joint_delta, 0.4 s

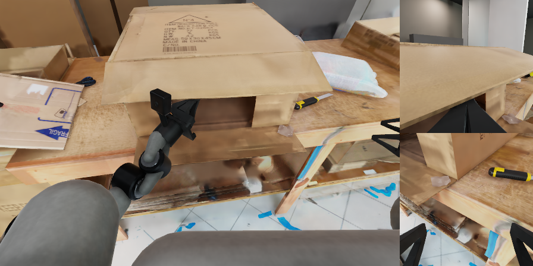R joints 25 74 31 -87 58 -4 -68, 480 -477 122, 69 64 -34, 68 -73 -1, 89. L joints 22 46 -8 -144 31 -7 -9, 477 70 242, 75 -60 29, -63 -78 2, 0. Torso joints 708. Base. Camera 64 59 541, 70 1 -71, 0 -100 -1

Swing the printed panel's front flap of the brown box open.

R499499503495508500500501 L373763477458700405596500 B500500500
